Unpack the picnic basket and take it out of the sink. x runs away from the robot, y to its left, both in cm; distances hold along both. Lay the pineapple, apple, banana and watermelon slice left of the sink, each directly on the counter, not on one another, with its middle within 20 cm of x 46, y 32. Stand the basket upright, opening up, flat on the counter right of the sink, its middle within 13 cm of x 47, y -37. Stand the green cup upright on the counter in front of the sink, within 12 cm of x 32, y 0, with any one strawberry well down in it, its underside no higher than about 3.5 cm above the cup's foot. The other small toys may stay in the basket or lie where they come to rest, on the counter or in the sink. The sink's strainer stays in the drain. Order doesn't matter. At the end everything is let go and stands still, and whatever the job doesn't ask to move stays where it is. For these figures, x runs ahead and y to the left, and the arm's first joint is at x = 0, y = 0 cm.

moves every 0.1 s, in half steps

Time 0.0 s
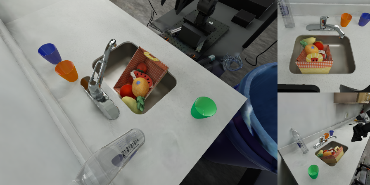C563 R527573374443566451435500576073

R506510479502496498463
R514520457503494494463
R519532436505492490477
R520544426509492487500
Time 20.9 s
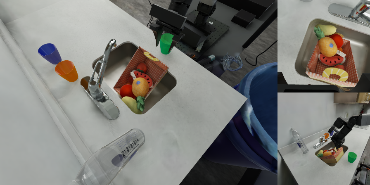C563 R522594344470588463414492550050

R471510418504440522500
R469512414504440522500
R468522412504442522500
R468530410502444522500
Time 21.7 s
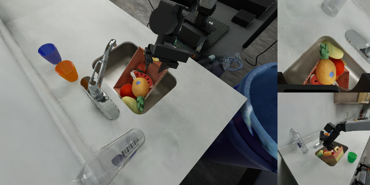C563 R512606324476586454403478509050

R483544443501476510500
R488550451501482506500
R486546451499488506500
R484544449496492504500
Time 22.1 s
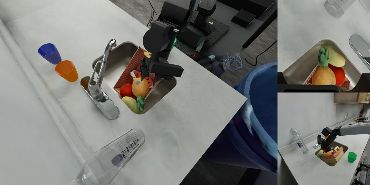C563 R508615319478586454403476502050

R490544457498494502500
R493536462498494502500
R495526466498494504500
R493518466496494504500
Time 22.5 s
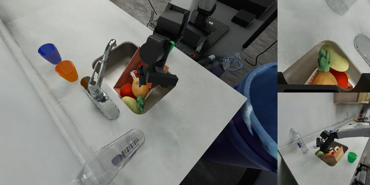C563 R507622317478586454403476501050

R495514466496496504500
R495514468496496502500
R498516472
R498516472
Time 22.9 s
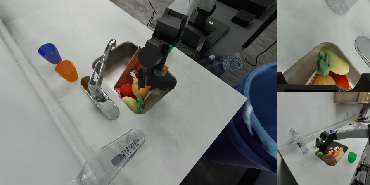C563 R506624315478586453403476501050

R498518472
R498514472
R498510476
R500502478
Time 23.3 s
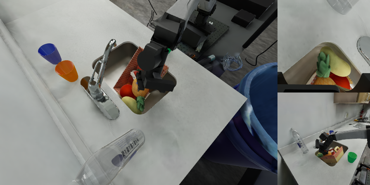C563 R505627315479586454403476501050

R500500478
R500498478
R500498478
R502500482
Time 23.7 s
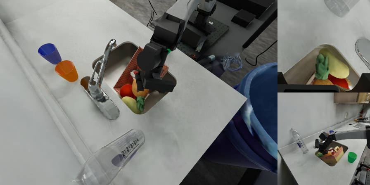C563 R504626313478585452403475501050

R505504488
R505504494
R502502498
hold
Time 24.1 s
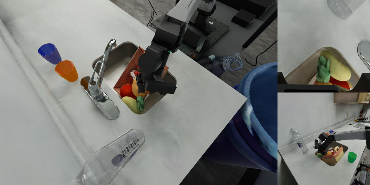C563 R505627312478585452403475500050

hold
hold
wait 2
R495516492
R491530485
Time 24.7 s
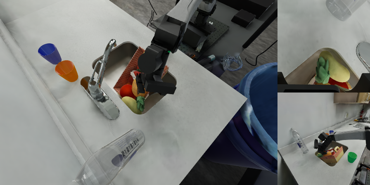C563 R504627311478585452403475500050

R488546477
R490552477
R494542482
R497530484502500500500
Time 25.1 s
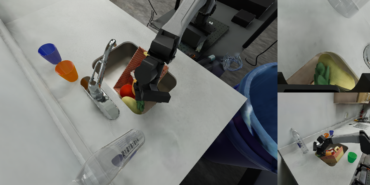C563 R502635308478585452403475500050

R496520482
R499516484
R503518492
R504520498
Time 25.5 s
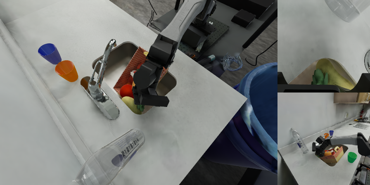C563 R501637304478584451403474500050

R504520498
R502520496
R502522496
R504522498
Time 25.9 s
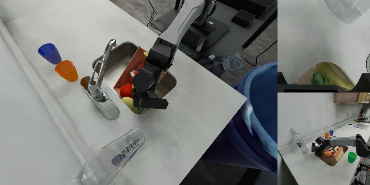C563 R500639303478584450403474499050

R504520504
R507516507
R507514509
R507514509
R507514509
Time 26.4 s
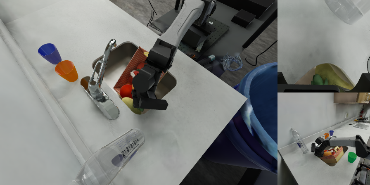C563 R500640302478584450403474499050

R507514509
R505514508
R505512508
R503512506
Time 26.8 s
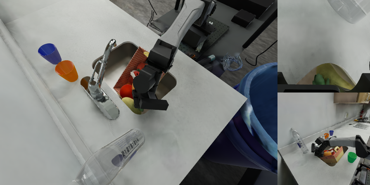C563 R501640302478584451403474499050

R503510506
R503508506
R502508504
R500508504
R500506504
R500506504
R500504502
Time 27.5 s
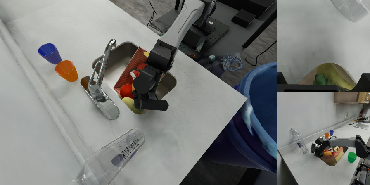C563 R501641303478585452403475499050

R500504502
R500504502
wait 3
R500502502500500500460
R500502502500500500460
R500502502500500500465
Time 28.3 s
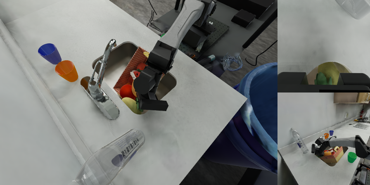C563 R502642303479585453403475499014

R498494498498500502485
R498492496498498502487
R498490496498498502487
R498488496498498502487
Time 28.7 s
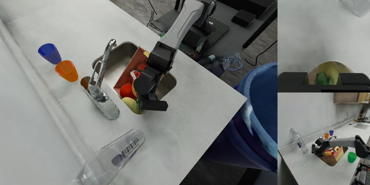C563 R502643304479586453403475499013

R498468496496498502490
R498448496494500504490
R500410496491498507490
R498370496485498509490
R495332490481500514490
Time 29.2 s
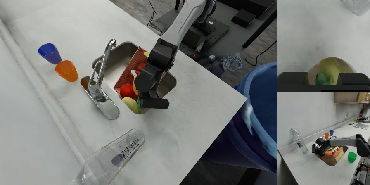C563 R503639305479586454403476499013

R493346485479498514490
R490330481475498516490
R500328478475498516490
R508324473473500516490
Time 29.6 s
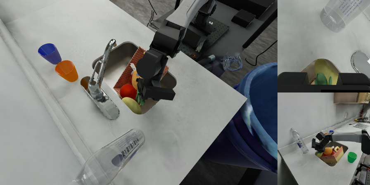C563 R502624304475582448404472501013

R508352477477500514490
R515364469477498514490
R521374464477498514490
R515390469479500514490
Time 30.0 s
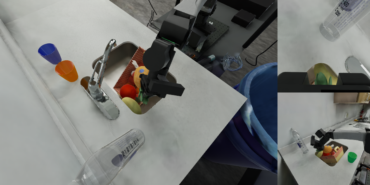C563 R505616301474579445405469501013

R508396475481500512490
R498400482481500512490
R493404487481500512490
R493404489483500511490
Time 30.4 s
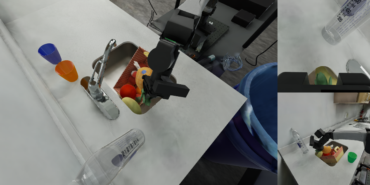C563 R506614299473578444405468501013

R495406490483500509490
R495418490485500509490
R495442492489500507490
R497472494494500503490
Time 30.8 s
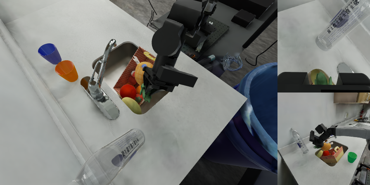C563 R506603298470573438407464504013

R498498498
R500506498
R500510498
R502512498
